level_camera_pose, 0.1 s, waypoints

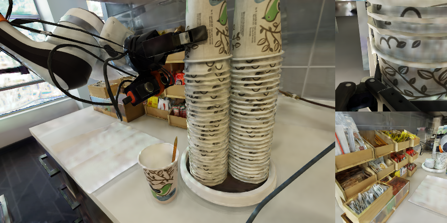R 77 -7 313, 85 -14 -50, 51 -1 86, 75. Camera 329, -5 39 92, 99 12 0
R519498328585486450551499586075

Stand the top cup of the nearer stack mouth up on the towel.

R519477328584482449551500586074
